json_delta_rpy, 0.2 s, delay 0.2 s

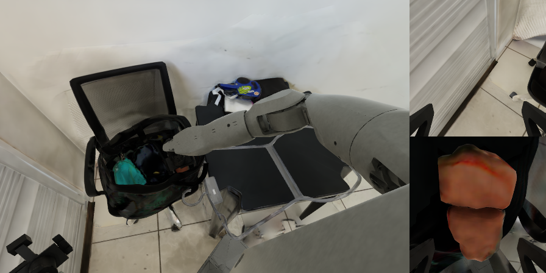R 522 -250 -57, 1 -11 -99, -41 -91 9, 81. L 589 282 112, 77 6 -64, -4 -99 -14, 89. Base. Head -49 57. Camera 186 -6 838, 34 -42 -84, -76 -65 1

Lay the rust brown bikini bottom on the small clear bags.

{"right": {"position": {"x": -2.0, "y": 0.8, "z": -8.2}, "rotation": {"roll": -0.7, "pitch": 0.3, "yaw": 0.1}}}
